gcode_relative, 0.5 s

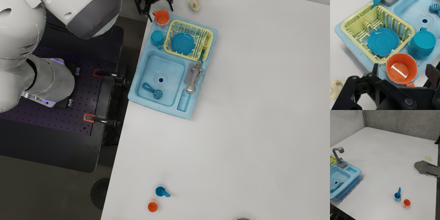R 340 338 149, 45 -48 -75, -78 -62 -7, 86. Camera 434 -72 1053, -1 6 -100, 98 20 0

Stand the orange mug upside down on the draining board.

G91 G1 X1.9 Y0.7 Z4.0 A-19.2 B-14.0 C7.8 S85.4
